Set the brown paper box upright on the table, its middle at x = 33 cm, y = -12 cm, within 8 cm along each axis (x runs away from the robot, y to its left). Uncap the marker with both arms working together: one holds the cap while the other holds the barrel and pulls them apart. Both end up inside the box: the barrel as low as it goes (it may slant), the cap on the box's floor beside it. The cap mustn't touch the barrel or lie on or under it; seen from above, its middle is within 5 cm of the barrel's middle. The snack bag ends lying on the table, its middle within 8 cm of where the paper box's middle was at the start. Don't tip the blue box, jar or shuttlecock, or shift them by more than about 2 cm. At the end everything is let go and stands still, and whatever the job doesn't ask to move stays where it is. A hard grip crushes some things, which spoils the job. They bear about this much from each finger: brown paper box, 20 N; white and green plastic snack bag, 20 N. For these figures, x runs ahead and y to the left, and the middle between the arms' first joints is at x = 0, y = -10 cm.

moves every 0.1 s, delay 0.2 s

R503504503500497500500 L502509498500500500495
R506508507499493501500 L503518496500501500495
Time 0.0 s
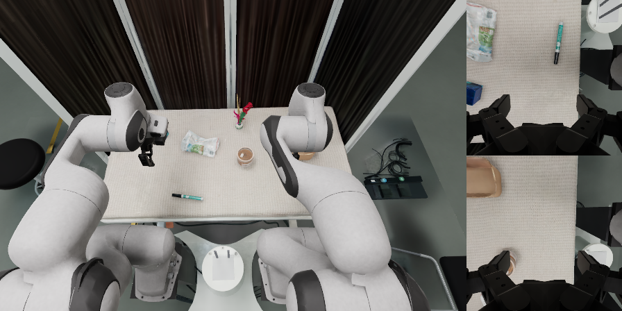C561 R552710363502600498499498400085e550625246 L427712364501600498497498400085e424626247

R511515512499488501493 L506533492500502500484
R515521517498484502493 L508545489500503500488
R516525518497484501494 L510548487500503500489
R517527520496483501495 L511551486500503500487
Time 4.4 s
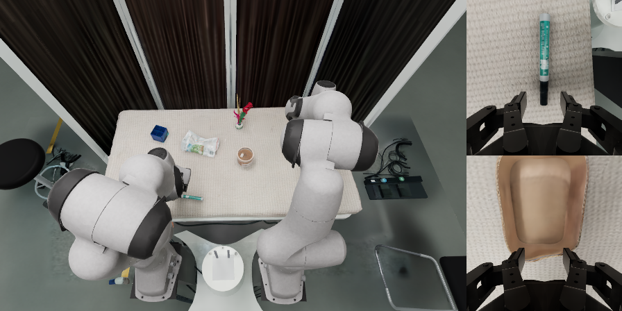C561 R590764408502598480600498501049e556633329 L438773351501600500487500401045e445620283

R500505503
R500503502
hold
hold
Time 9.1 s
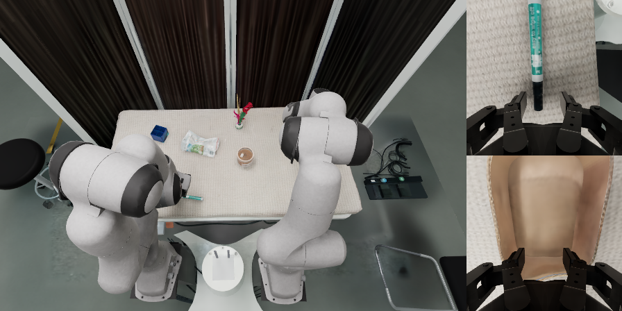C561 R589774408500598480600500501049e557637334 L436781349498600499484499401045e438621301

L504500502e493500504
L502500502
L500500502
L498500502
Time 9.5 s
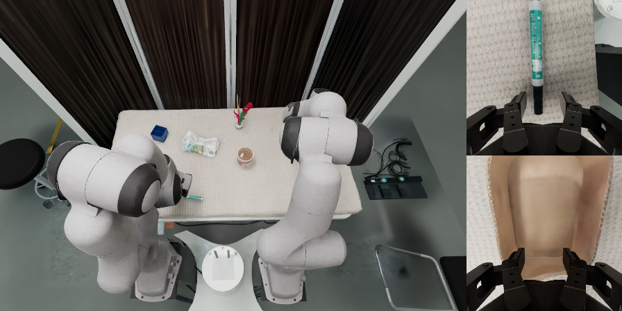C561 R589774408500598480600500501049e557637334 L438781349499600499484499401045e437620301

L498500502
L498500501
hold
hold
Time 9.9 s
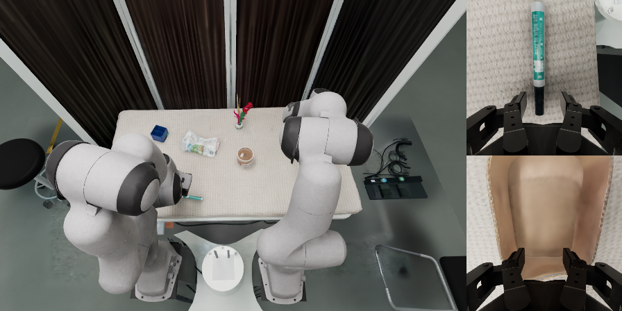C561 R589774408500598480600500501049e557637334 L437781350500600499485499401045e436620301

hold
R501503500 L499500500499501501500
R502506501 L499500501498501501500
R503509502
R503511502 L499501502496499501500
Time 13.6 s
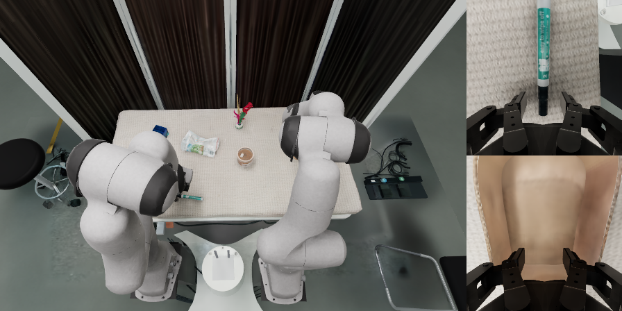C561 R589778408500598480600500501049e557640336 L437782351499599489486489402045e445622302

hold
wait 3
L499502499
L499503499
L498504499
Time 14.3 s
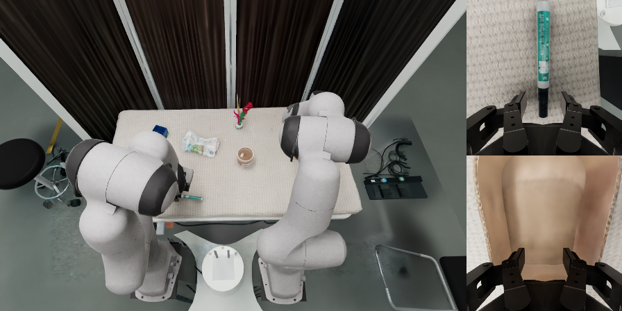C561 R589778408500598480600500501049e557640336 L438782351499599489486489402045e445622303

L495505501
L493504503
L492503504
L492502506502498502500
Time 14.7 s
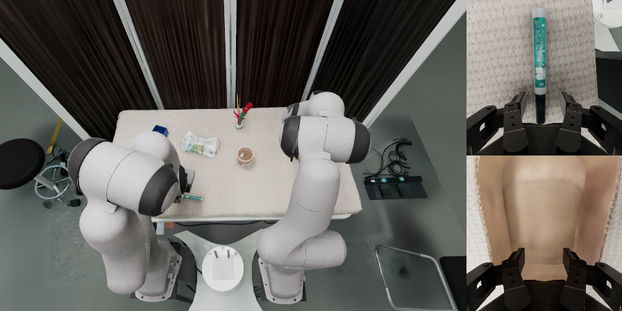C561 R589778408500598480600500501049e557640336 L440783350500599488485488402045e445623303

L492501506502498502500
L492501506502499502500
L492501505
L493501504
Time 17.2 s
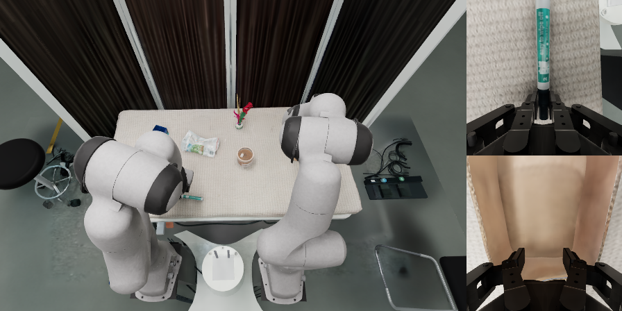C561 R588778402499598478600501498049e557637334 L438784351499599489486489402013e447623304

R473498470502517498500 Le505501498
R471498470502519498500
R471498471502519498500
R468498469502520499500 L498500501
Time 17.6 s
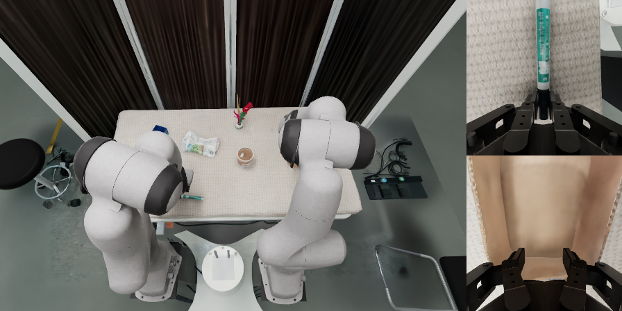C561 R580779392495598479598501481049e555632328 L438784351499599489487489401013e447623304

R466497470502521499500 L497500501
R467497472502520499500 L498500501
R464497473502520498500 L499498501
R462497474502520498500 L499497500
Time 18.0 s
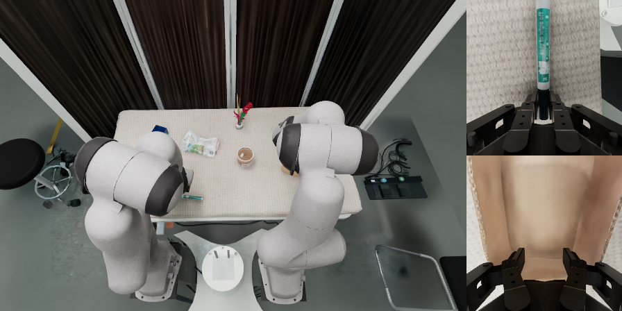C561 R570779382491598480593501463049e552628321 L438784351499599489487489401013e448623303

R462497477502520498500 L500495500e499498493
R459497478502520499500 L500495499e498497491
R458497480502521499500 L501494498
R459497482502520499500 L500495498
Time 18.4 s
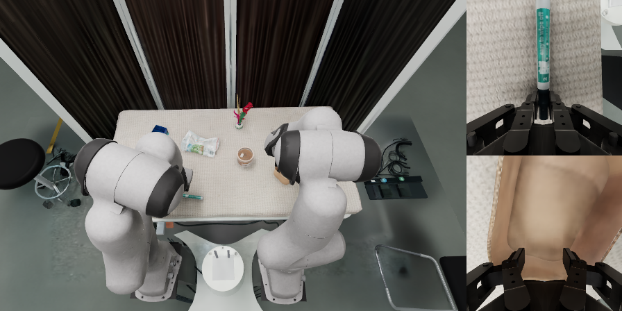C561 R559779373489598481584500446049e550625315 L438783352499599490487490401013e448623302

R458497484502520499500 L499495496
R456496486502520499500 L499496495
R458496488502519499500 L499496493
R456497489501519498500 L499497492
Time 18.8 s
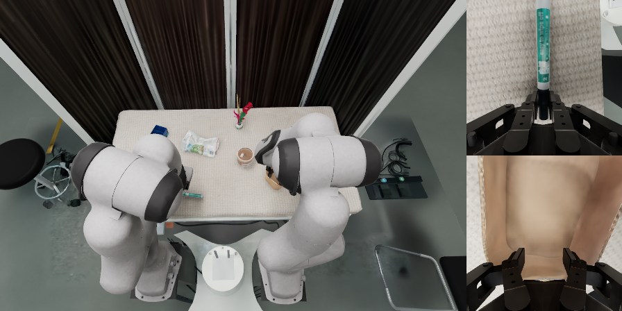C561 R547779366485598484572500431049e548623310 L438780353500600491486491401013e448622299

R454497490501519498500 L498497491498499502490e507500488
R455497493502519498500 L497498490498499503490e510501488
R454497495502519499500 L496496491498499503490
R453497497502519499500 L495494492498498503490
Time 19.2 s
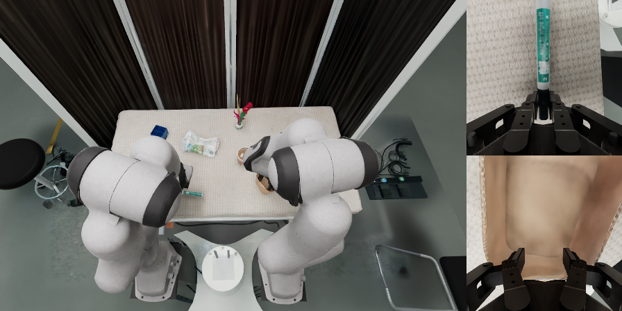C561 R535779362483598486561499420049e545622307 L439779354501600491485491402013e448622297

R455497498502518499500 L495492493498498502490
R453497501502518499500 L494490494498498502490
R451497503502518499500 L494489494
R453497505501517499500 L493489494
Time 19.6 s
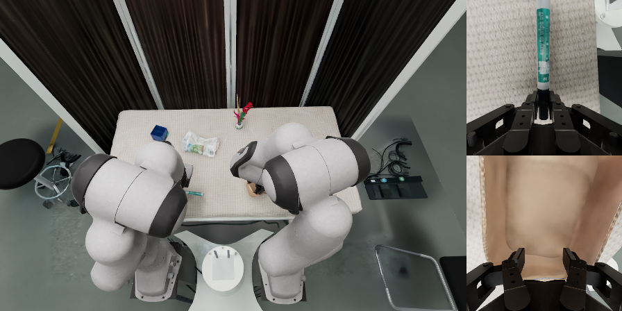C561 R520779359482598490544499410049e541622305 L439776354500600490486490401013e452623291

R451498508501518499500 L491489494497497502490
R449499512501519500500 L488489494496496502490e521508479
R449500516501518500500 L487489494496495501490e520509483
R448503519501518500500 L484488495495493501490
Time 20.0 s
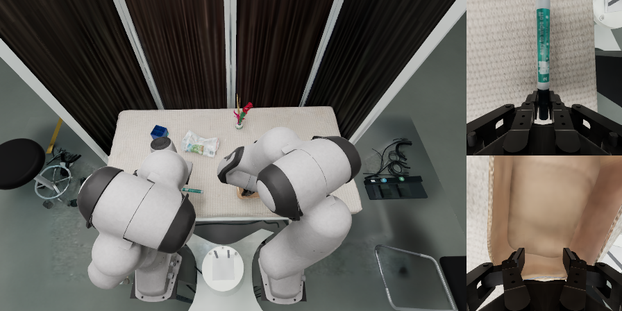C561 R508777358481598493528499404049e538622303 L438771355499599490488490401013e457624285

R447506522501519499500 L482487496494491502490
R449509523500519499500 L481487496493491502490
R448511526500520499500 L480488496493490502490
R448512529500520499500 L477488496492488503490
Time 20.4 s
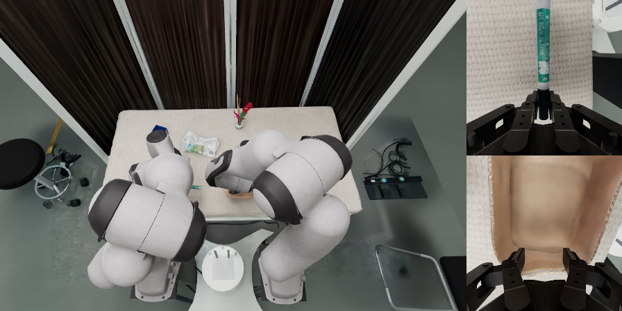C561 R494775360480598498511500401049e534623304 L436766357501599487493487401013e462626281

R461512526500514499500 L478494494492490503490
R468512524500511499500 L481499492493492503490
R474511523500510498500 L484504489494495503490
R486506518500507498500 L486506487494496503490
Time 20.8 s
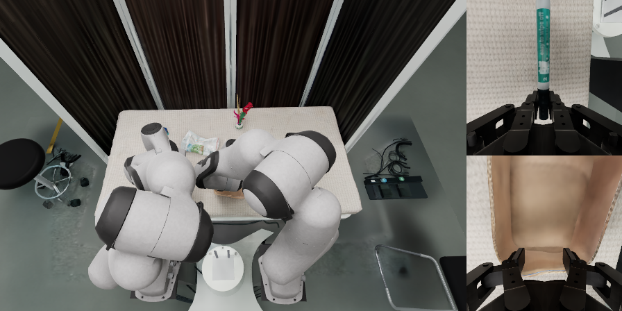C561 R483776364479598501495499400049e529625306 L434761359502599485499485401013e464627279

R495502511501504498500 L487507486494496503490
R500488507 L487507486494496503490e502501507
R502474505 L489506489496497502490e503501507
R510467499500499495500 L492506492497498502490
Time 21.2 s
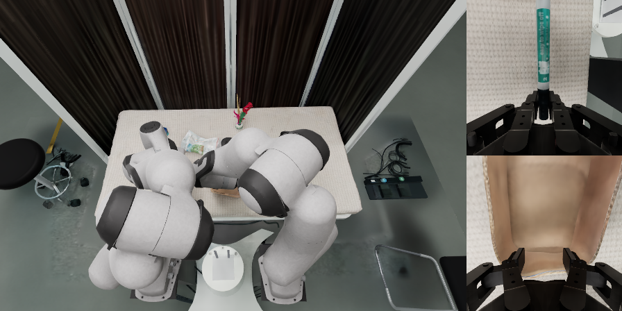C561 R481776366479598501489499401049e528625307 L433761359502599483501483401013e464628280

R516464493499496493500 L496505494
R519468489499496493500 L499503496
R521477488499495492500 L501502498
R521487490500495492500
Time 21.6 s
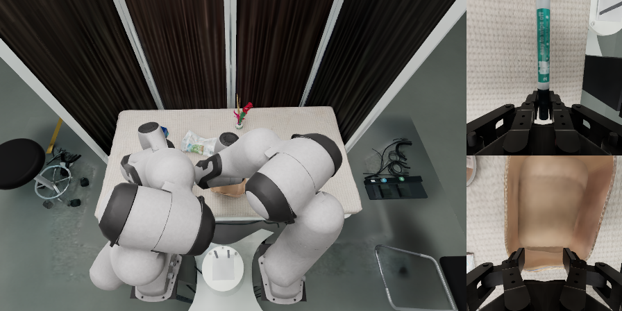C561 R485768367485599501492500400049e533622302 L430763356501598480504480402013e465628282

R519493492500495491500
R517497495500496492500
R514497497500497493500
R510497500500498495500
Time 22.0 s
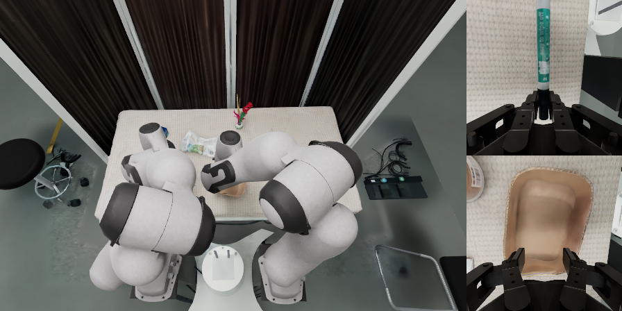C561 R490765363492600500498500400049e539620297 L430763356500598480504480402013e465628282

R510496502501499495500 Le506503498
R511495502501499495500 Le507504498
R513495502501498494500
R513495501501498494500
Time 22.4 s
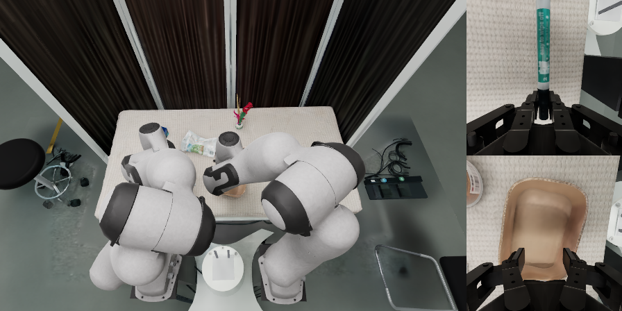C561 R492765362495600499501499400049e539620297 L431763356500598480503480402013e465628282

R511495502501499495500
R508495503501500497500
R506495504
R505495505
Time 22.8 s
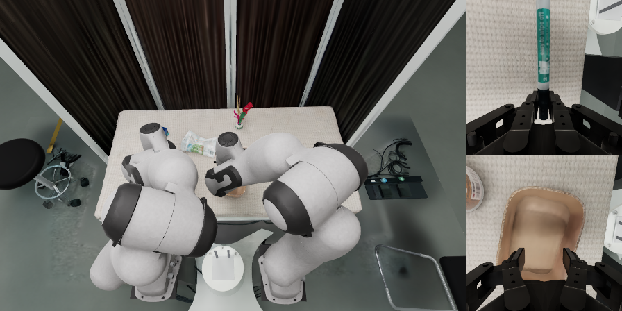C561 R495765361498600499503499400049e540620296 L430763356500598480504480402013e466629282

R504495505
R504495505
R503496505
R501497504
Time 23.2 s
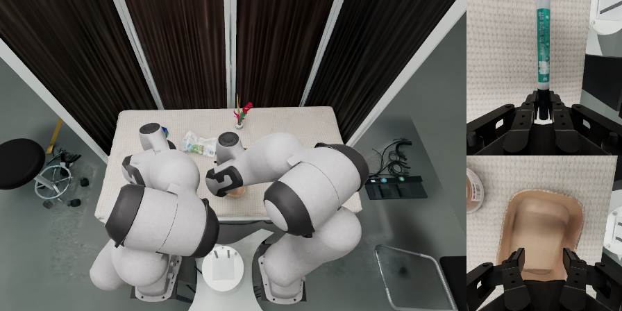C561 R495765362499600499503499400049e541619296 L430763356500598480504480402013e467629281

R499498502
R498499501
R498500501
R498501501
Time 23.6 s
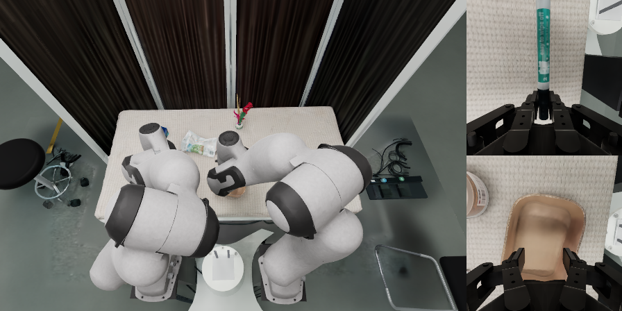C561 R496764362500600500503500400049e541619295 L430763356500598480503480402013e467629281

R499501501
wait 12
Le486492502
Le473485504
Le459479506
L503502499e447475509
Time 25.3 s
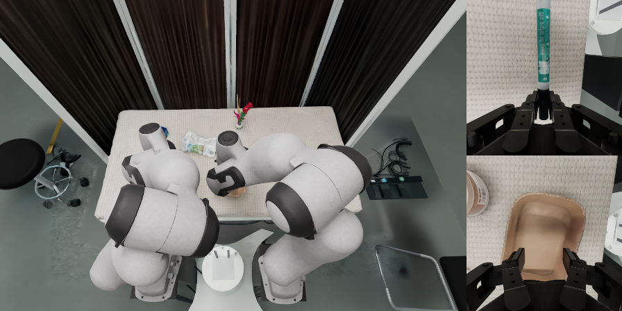C561 R496764362500600500503500400049e541619295 L430762356500598480503480402013e464628281

L506506497e439474512
L507509495e438476514
L505508495e441481514
L502505498e446486511
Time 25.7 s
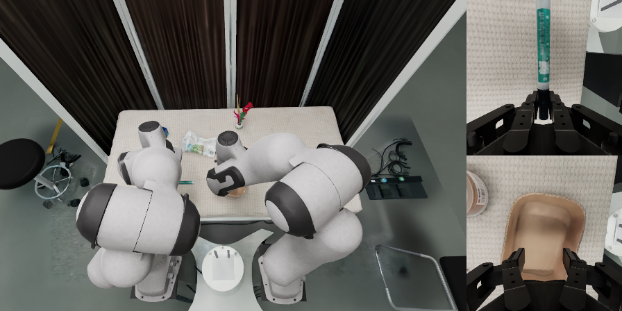C561 R496764363500600500503500400049e541619295 L430762357499598481503481402013e453623282

Le451490506
L498496503
L498494504
L498493503502501502490
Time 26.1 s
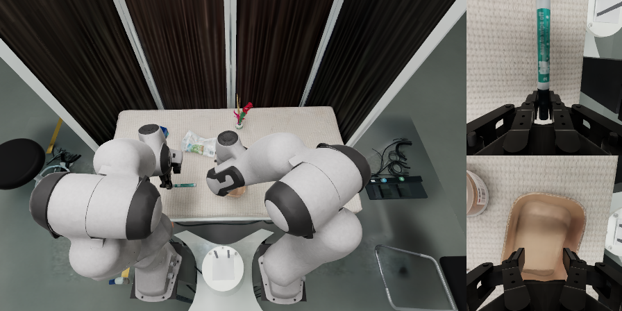C561 R496764363500600500503500400049e541619295 L431765355502598479504478402013e438619286

L496494503502501502490
L495494502
L495494502
L496495500
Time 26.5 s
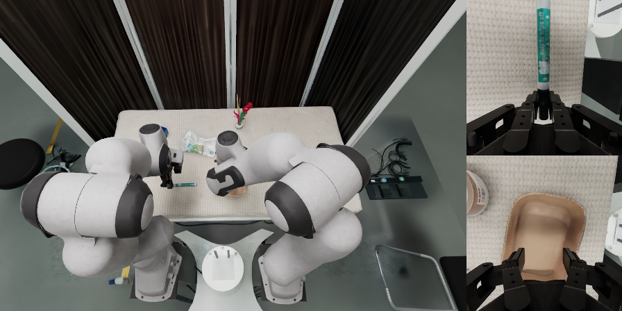C561 R496764363500600500503500400049e541619295 L432764356502598479503479402013e435618287

L498497499
L499499497
L500501496
L500502495
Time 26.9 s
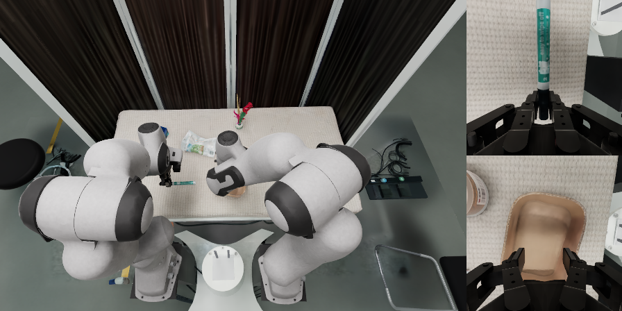C561 R496764363500600500503500400049e541619295 L430763357501598481503481402013e435618285

L500501497
hold
hold
hold
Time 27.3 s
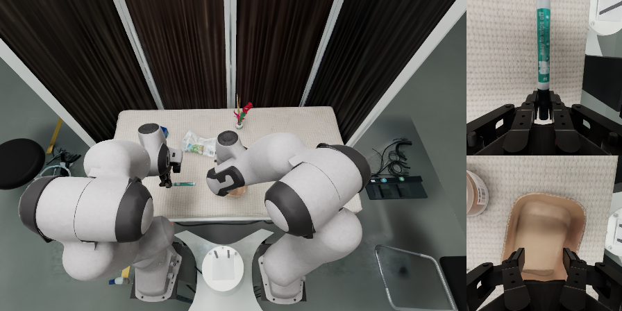C561 R496764363500600500503500400049e541619295 L430763356501598480503480402013e435618285

hold
L508500502496500500490
L515500503493500500490
L530500508487500500490
L543502513482500499490
L542506515484500498490
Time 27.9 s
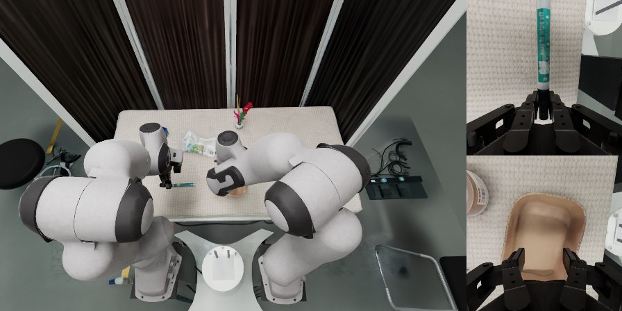C561 R496764363500600500503500400049e541619295 L432762355499597476504476403013e435618287

L547510518482500496490
L550513518479500495490
L544513515481499495490
L549513517478499495490
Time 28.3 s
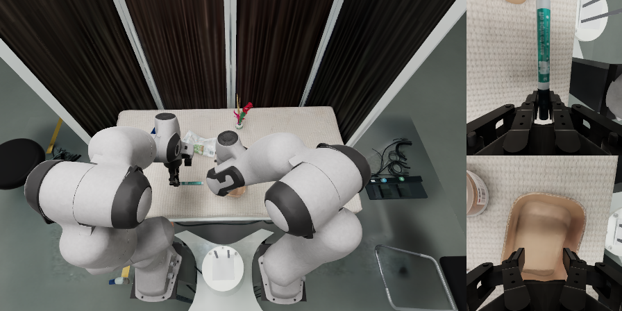C561 R496764363500600500503500400049e541619295 L442760357497592461504461408013e432619296

L552513517476499495490
L555512516479499495490
L556513516483499495490
L544513513489499495490
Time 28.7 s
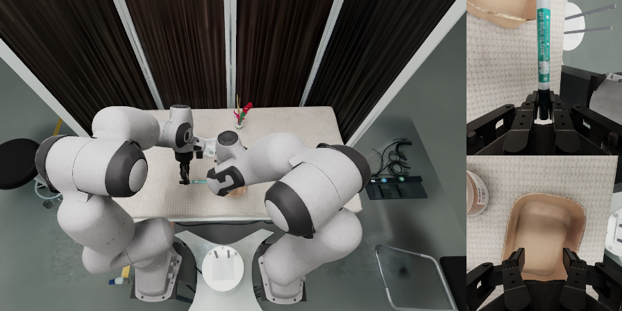C561 R496764363500600500503500400049e541619295 L452760359498584446505446416013e428623310

L538511509492500495490
L533508507495500496490
L530506507496500496490
L527506506497499497490
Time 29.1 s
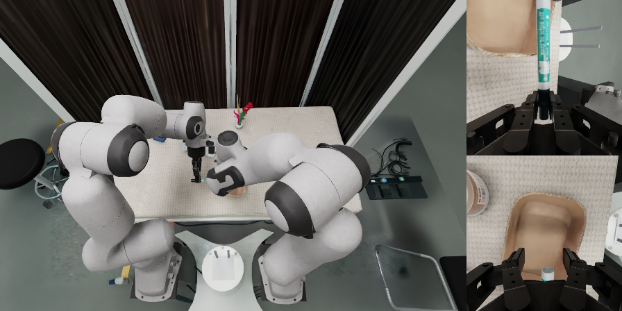C561 R496764363500600500503500400049e541619295 L463762361499578438504438422013e426628323

L526506506497499496490
L523507505497499496490
L523507505497499496490
L522507505497498496490
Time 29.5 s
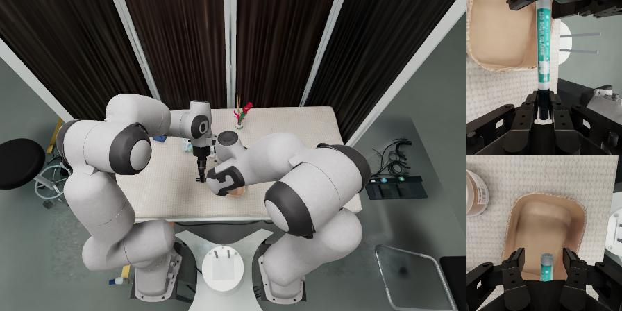C561 R496764363500600500503500400049e541619295 L468762362498578437504438422013e427629325

L523507504497498496490
L523507504497498496490
L520507504497499495490
L518507504497499495490
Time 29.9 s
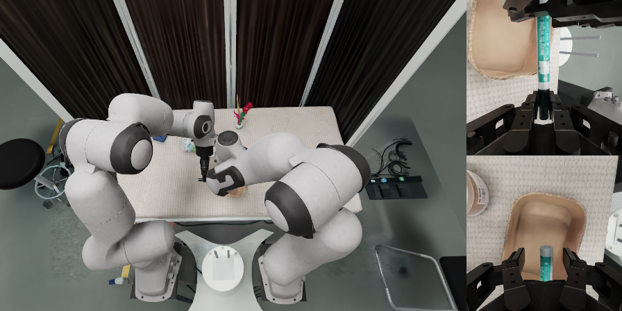C561 R496764363500600500503500400049e541619295 L471762362498578438504438422013e427630326

L515507504497498495490
L514507504497498495490
L514507504497498495490
L514507504497498495490
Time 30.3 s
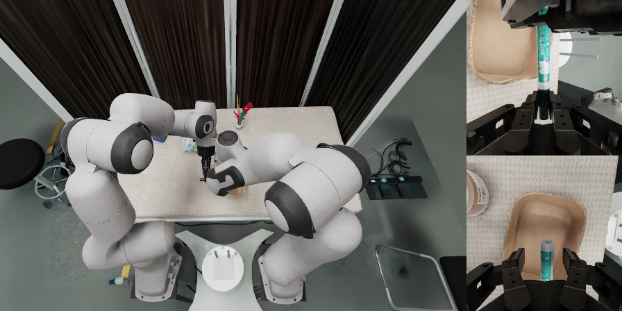C561 R496764363500600500503500400049e541619295 L472762362498578438504438422013e428630327

L513507504497498495490
L510506502497498496490
L507505501498498497490
L503502500
hold
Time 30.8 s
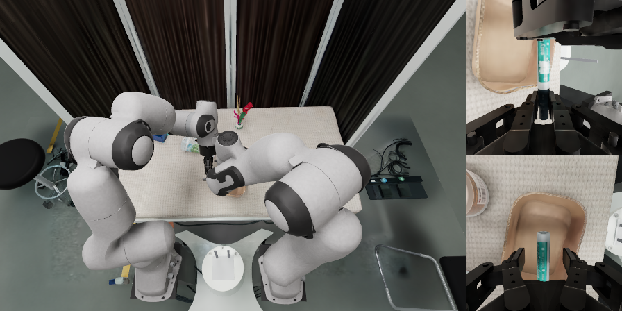C561 R496764363500600500503500400049e541619295 L475764363501577436502436423013e427632329

L498498500
L498497500
L498498499
L498498499
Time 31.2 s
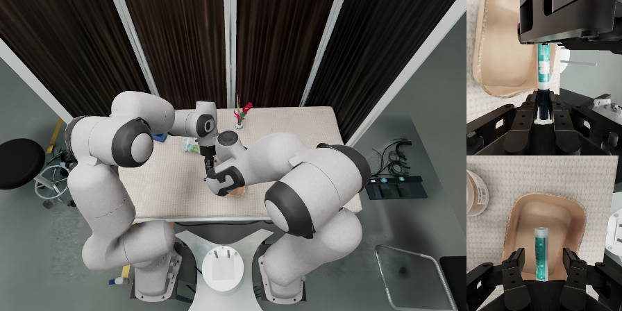C561 R496764363500600500503500400049e541619295 L476764363503576435502435424013e426633331

L498498499
L498498499
L497498498
L497498498
L498499498
L498500497
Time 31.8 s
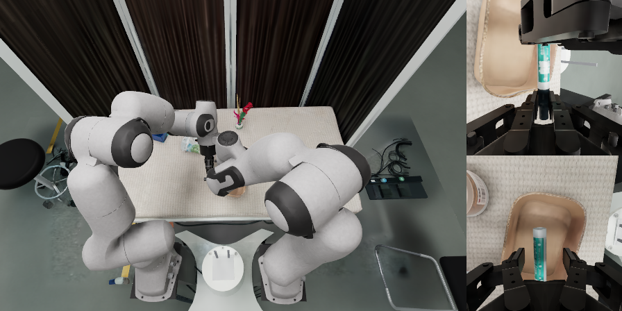C561 R496764363500600500503500400049e541619295 L476764364503576436502436424013e426633330

L499500497
L499501498
hold
hold
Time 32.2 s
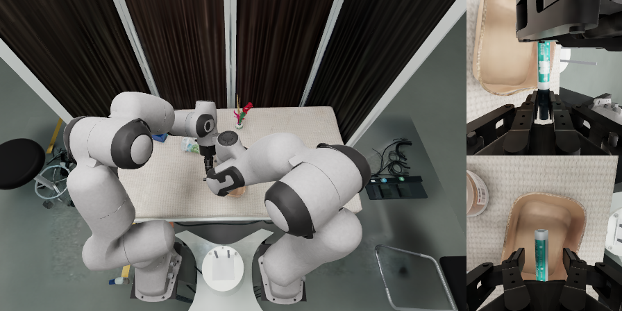C561 R496764363500600500503500400049e541619295 L475763363502577436503436423013e426632330

hold
hold
R500499500500500500460
R500499500500500500460
R500499500500500500460
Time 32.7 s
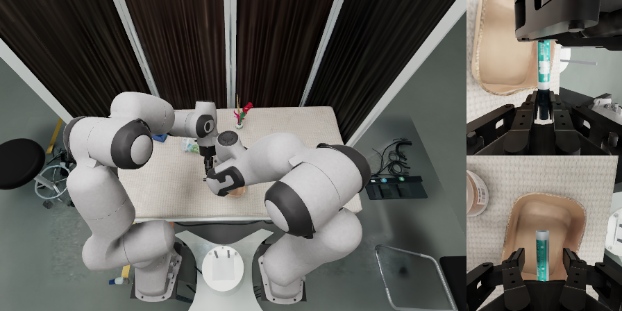C561 R496764363500600500503500400048e541619295 L475763363502577436503436423013e426632329

R500499500500500500467
R500499500500500500482
R500499500500500500485
R500499500500500500485
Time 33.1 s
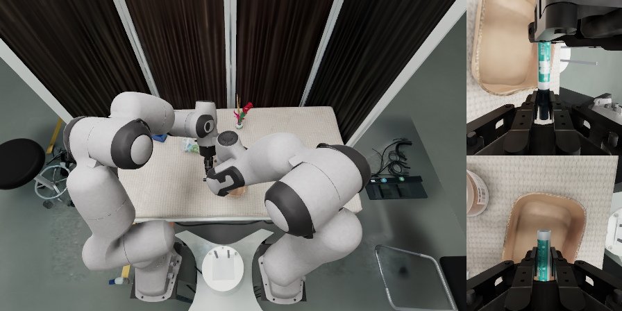C561 R496764363500600500503500400015e541619295 L475763363502577436502436423013e426632329

R500499500500500500485
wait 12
R504500500 L496500501
R507500500 L492500501
R511500500 L487500501
R515500500 L482500501
R515500500 L469500500
R514500500 L457500500
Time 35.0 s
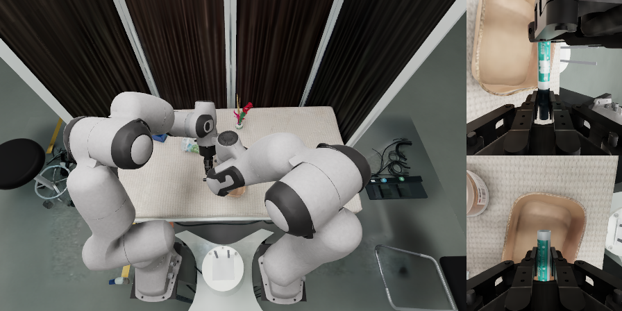C561 R496764363500600500503500400015e541619295 L475763363503577436502436423013e426632329

R514501499 L446501497507500502490
R511501498 L442501495514501502490
R509502497498503499490 L441500490521501503490
R508503496496505500490 L441498485525502504490
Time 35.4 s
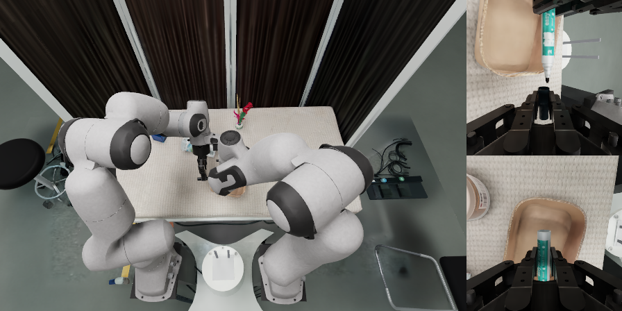C561 R498764363499600500502500400015e542619295 L467764364505578437502437422013e425630326

R508506494492511500490 L442496482527502505490
R507507491488516501490 L445495481527501504490
R506513490487518501490 L454495482523501504490
R504519493487518501490 L462496483518500504490
